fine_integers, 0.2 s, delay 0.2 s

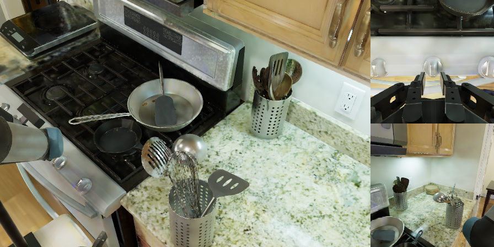R 305 500 80, 41 0 -91, 0 -100 0, 25. Camera 60 -330 943, 51 50 -70, 69 -72 0
30477,50009,8045,30729,-23,6525,2535

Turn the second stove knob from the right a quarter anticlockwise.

30672,49902,7674,30701,-8,6473,2547
